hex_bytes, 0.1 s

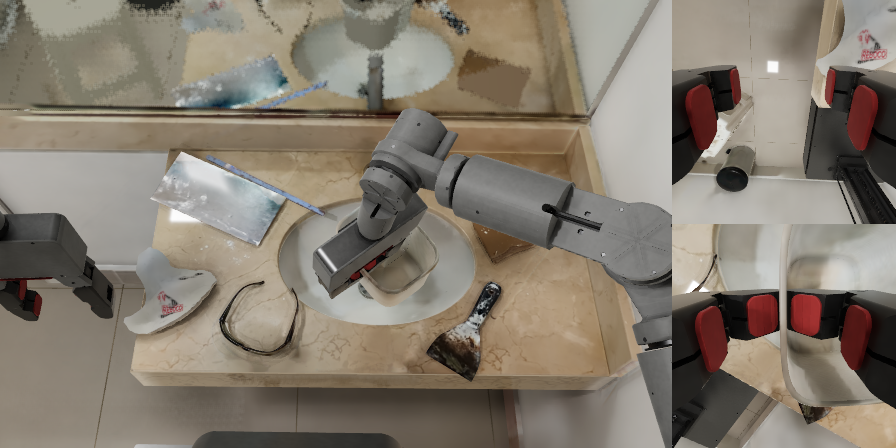R 45 1055 484, -3 98 22, 80 -10 58, 2. L -457 1024 400, -1 100 0, 100 1 -1, 106. Camera 1155, 1 88 48, 100 -1 0

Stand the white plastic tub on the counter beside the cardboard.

8217FF7C6809809803FFF800800800800800800000
